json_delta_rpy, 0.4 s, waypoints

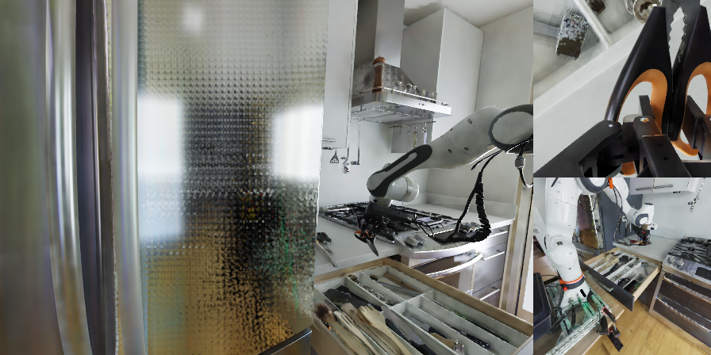R 688 -42 82, 25 13 -96, 45 86 23, 26. Camera -46 730 429, 93 -35 -9, -35 -94 3

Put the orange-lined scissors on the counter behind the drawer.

{"arm": {"position": {"x": 80.7, "y": 15.1, "z": -15.6}, "rotation": {"roll": -0.9, "pitch": 1.9, "yaw": -0.7}, "grip": 0.00}}
